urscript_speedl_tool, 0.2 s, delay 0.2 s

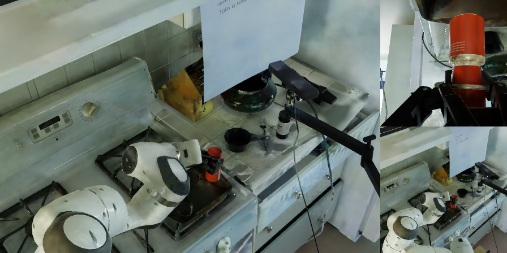R 62 925 902, 63 55 54, -67 4 74, 42. Camera 1095, -1 66 75, 100 1 0

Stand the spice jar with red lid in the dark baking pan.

speedl(in_tool([0.137, 0.006, 0.024, 0.01, 0.00, 0.01]), a=5)
rq_move(251)
